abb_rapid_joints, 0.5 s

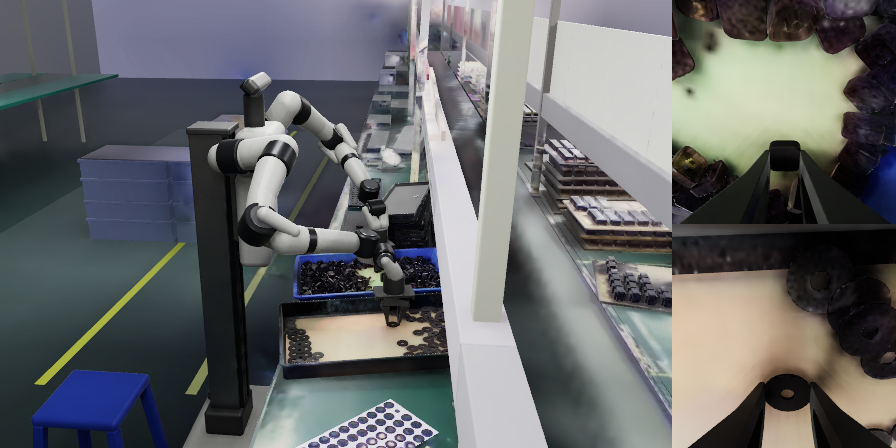R joints -10 66 -27 -121 -34 21 -76, 396 -281 12, 1 -1 -100, 99 16 1, 27. L joints -47 45 -76 -111 -42 2 -68, 348 64 14, 0 0 -100, -49 87 -1, 18. Camera 373 -1759 824, -8 94 -34, 100 9 0
T_ROB_R: MoveAbsJ [-9.5,65.8,-26.6,-121.5,-34.1,20.8,-76.3], vmax, fine, tool0;
T_ROB_R: g_MoveTo 27.0;
T_ROB_L: MoveAbsJ [-46.5,45.2,-76.4,-110.5,-41.6,2.4,-68.2], vmax, fine, tool0;
T_ROB_L: g_MoveTo 18.1;

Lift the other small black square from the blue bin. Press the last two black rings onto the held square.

T_ROB_R: MoveAbsJ [-7.9,75.5,-21.4,-127.7,-18.1,20.4,-72.1], vmax, fine, tool0;
T_ROB_R: g_MoveTo 21.9;
T_ROB_L: MoveAbsJ [-47.7,49.1,-71.7,-115.0,-30.7,1.1,-68.2], vmax, fine, tool0;
T_ROB_L: g_MoveTo 4.0;
